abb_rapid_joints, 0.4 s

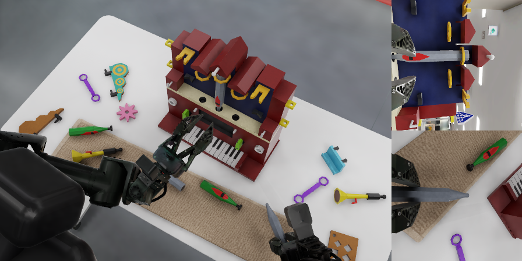R joints 10 -37 -12 -117 18 48 73, 390 -360 66, 35 37 -86, 74 -67 1, 24. L joints -36 20 -83 -83 21 -25 62, 520 -53 215, 94 -21 25, -21 -98 -3, 33. Camera 5 -327 1204, 42 25 -87, 51 -86 0
T_ROB_R: MoveAbsJ [10.0,-37.1,-11.8,-117.3,17.6,48.4,73.0], vmax, fine, tool0;
T_ROB_R: g_MoveTo 23.6;
T_ROB_L: MoveAbsJ [-36.3,20.4,-82.7,-83.4,20.5,-24.6,61.7], vmax, fine, tool0;
T_ROB_L: g_MoveTo 32.9;

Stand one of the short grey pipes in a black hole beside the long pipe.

T_ROB_R: MoveAbsJ [23.8,-35.5,-10.0,-134.2,30.3,39.8,57.8], vmax, fine, tool0;
T_ROB_R: g_MoveTo 12.9;
T_ROB_L: MoveAbsJ [-33.7,35.1,-90.5,-92.9,19.9,-34.5,42.5], vmax, fine, tool0;
T_ROB_L: g_MoveTo 38.4;
